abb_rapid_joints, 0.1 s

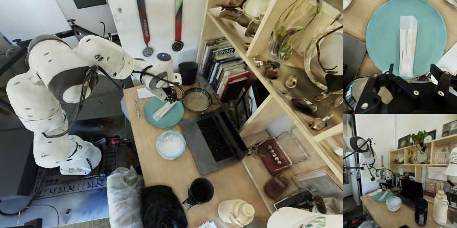R joints 10 20 19 -124 -11 144 -3, 496 276 100, 1 0 -100, -62 79 0, 88. Camera 415 -328 954, 9 50 -86, 98 -18 0
MoveAbsJ [9.7,20.5,19.1,-124.3,-11.3,144.2,-2.7], vmax, fine, tool0;
g_MoveTo 88.2;

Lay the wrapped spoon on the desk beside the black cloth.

MoveAbsJ [9.7,20.4,19.1,-124.7,-11.4,144.7,-2.6], vmax, fine, tool0;
g_MoveTo 86.5;
